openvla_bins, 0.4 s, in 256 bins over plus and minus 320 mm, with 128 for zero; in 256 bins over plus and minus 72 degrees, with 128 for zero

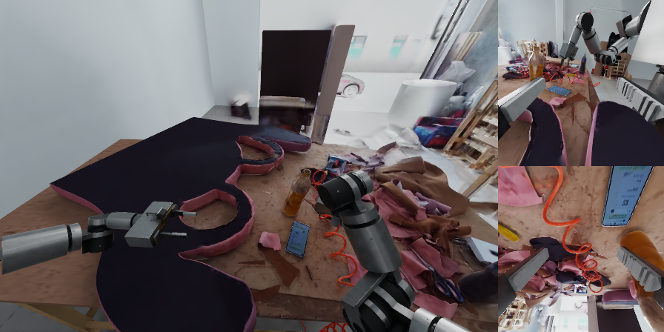R 319 201 654, 16 55 82, -90 -25 35, 78. L -194 184 536, 100 3 -6, -7 50 -87, 78. Base. Camera 716, 0 -82 -58

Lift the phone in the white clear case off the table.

125 126 130 130 127 127 254 128 128 128 128 128 128 254 128 128 128
